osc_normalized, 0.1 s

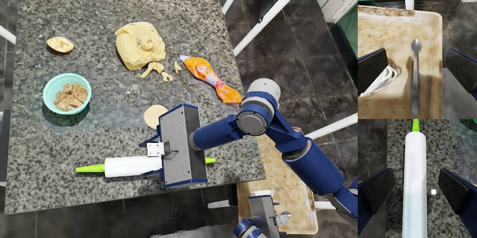R 419 198 80, 4 53 -85, 100 -5 2, 63. L 220 -236 -198, -2 -70 -71, -100 4 0, 85. Camera 290 222 695, 34 -18 -92, -15 -98 13

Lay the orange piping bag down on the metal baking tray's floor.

[0.011, -0.006, -0.002, 0.001, -0.005, -0.006, -0.48, 0.000, 0.000, 0.000, 0.000, 0.000, 0.000, -1.00]
